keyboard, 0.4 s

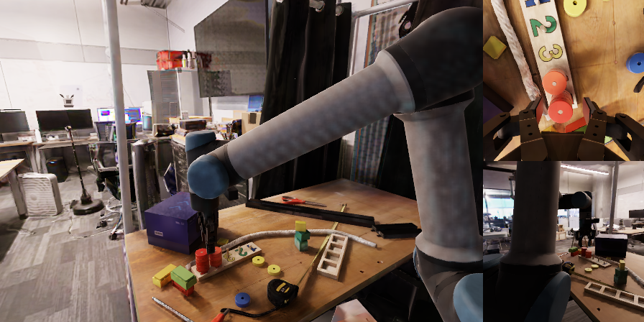R -101 377 592, 1 100 0, 35 0 -94, 50. Camera 471, -1 24 97, 100 3 0

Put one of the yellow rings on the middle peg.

> d81 f1 w20 e33
